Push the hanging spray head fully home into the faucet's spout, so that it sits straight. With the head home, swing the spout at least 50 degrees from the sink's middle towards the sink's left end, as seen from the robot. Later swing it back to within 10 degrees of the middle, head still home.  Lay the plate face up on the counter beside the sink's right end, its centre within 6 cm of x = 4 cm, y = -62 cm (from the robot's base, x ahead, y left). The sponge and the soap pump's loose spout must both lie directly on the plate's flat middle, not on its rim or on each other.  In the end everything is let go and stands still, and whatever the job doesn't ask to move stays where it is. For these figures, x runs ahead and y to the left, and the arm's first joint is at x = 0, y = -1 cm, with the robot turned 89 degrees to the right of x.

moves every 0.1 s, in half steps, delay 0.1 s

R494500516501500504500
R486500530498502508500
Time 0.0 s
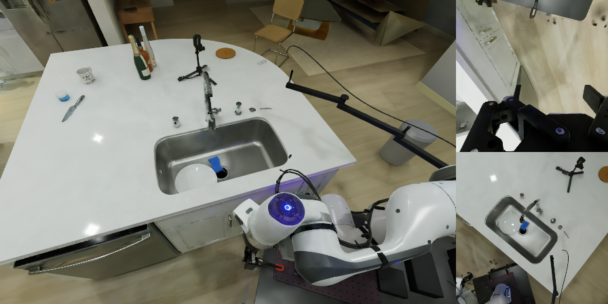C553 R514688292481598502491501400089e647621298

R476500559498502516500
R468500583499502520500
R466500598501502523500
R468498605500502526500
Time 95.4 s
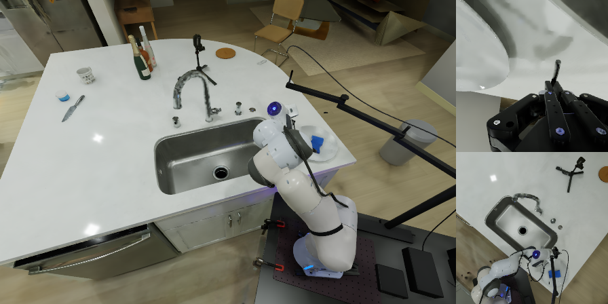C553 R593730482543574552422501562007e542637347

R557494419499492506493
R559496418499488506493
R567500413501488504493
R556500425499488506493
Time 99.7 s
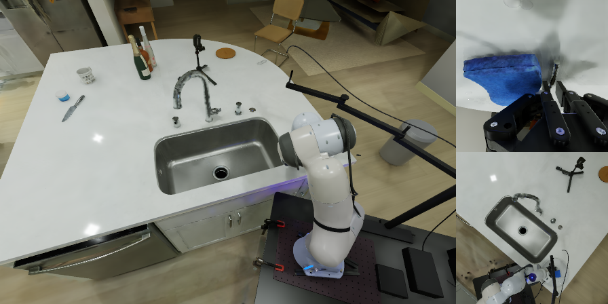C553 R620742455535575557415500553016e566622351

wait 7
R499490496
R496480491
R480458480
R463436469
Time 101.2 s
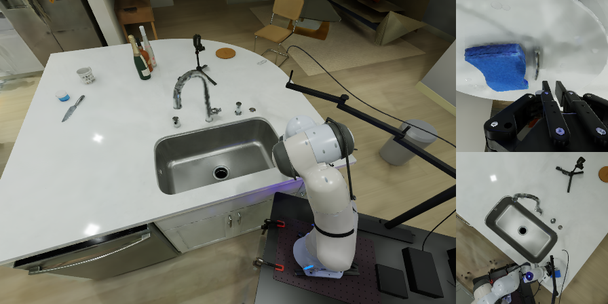C553 R611733453535574557415500552015e559619340

R414460485506494506500
R412458490506492506500
R436464494507494503500
R436464497507496503500
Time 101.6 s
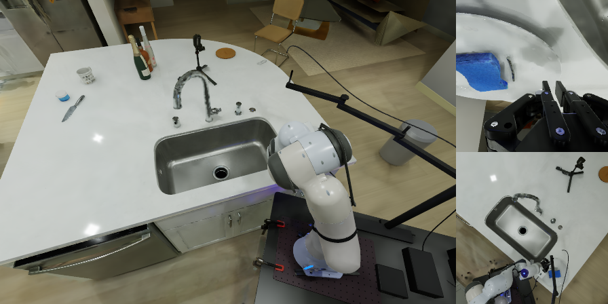C553 R597729451531575559413497549015e555617331

R434462498507496503500
R423456500508496502500
R438460504509496499500
R437452506509498499500
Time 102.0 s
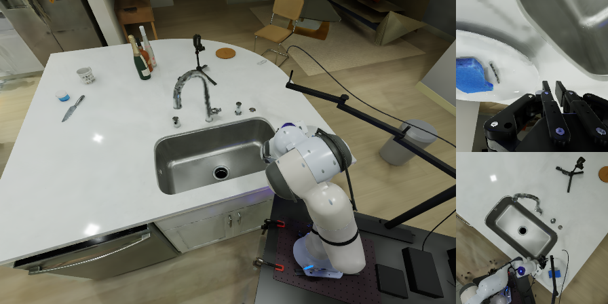C553 R586726450527576560411495546015e552616324

R436444508510500501500
R426434510513500501500
R438440512513500501500
R422424508513502501500
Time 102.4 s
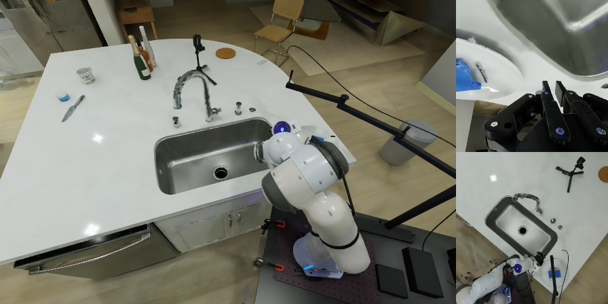C553 R576722449524576561410494543015e548617317

R406408506512502504500
R385388506515502505500
R369376504515500505500
R366374504515500505500
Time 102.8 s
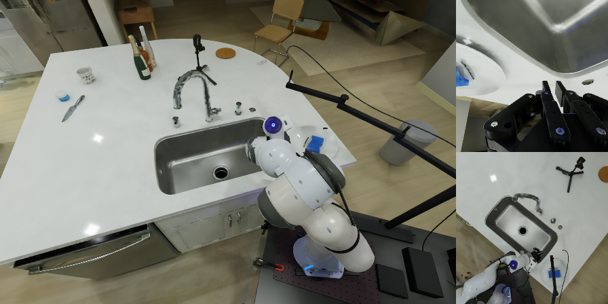C553 R562714448521576561409492542015e544619307

R368372503517502503500
R368370503518502505500
R368370503516502506500
R367370501516500506500
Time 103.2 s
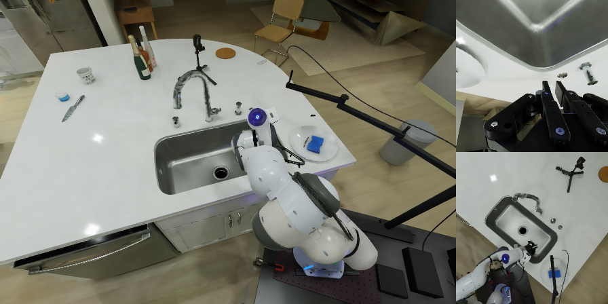C553 R542700447519576563409490540015e539623296

R364370501514500507500
R363372499514500507500
R401400503513500506500
R400400501513500506500
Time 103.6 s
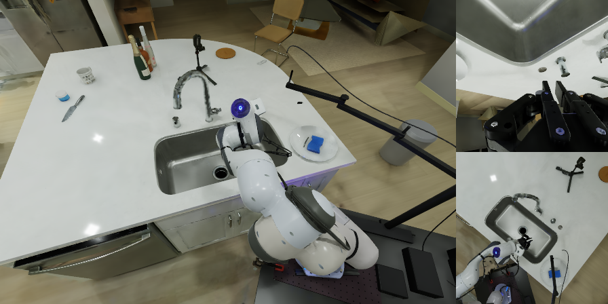C553 R524686446516575565409486538015e537627290

R392400504513500506500
R372390505514500507500
R371396515517498511515
R379410524519498514515
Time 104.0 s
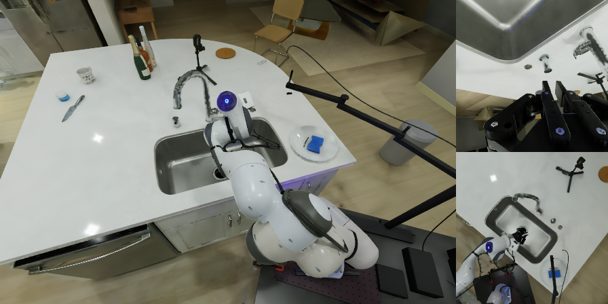C553 R509676445512574566409483536016e535628289

R389428532519498514512
R414448530515498512500
R411454532516498513513
R402452533515496516513
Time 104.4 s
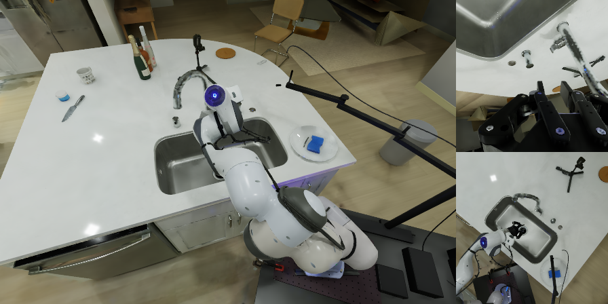C553 R497669448508571570409476534031e534630292

R389448535518496520511
R400452530516496518500
R395452530519494518514
R390450533521492522514
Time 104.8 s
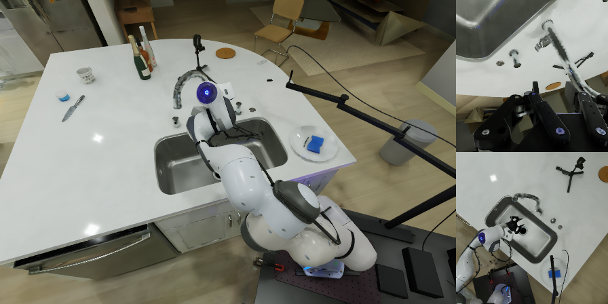C553 R487665452504569572410471532045e532631297

R382450535521492525512
R397456529519494521500
R394456529519494521514
R388454530519492521514
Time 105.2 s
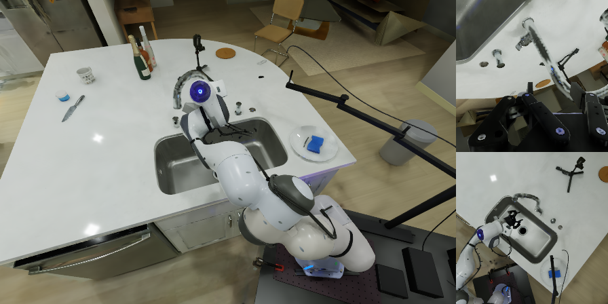C553 R476662456497565576412463529059e530632302

R378452532520492523512
R393460527519494521500
R392462528519494521513
R387462531519492521513
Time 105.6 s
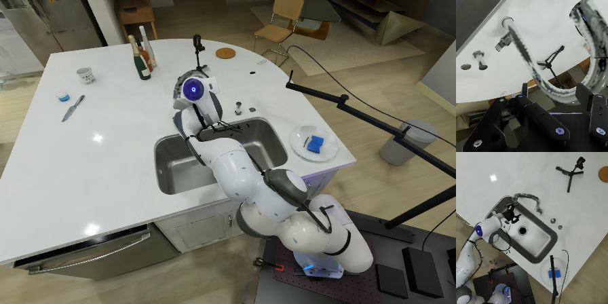C553 R465657460491561578414456525073e529635308

R376462533520492523510
R381474545519492521505
R393488551516494518500
R411496546514494515500
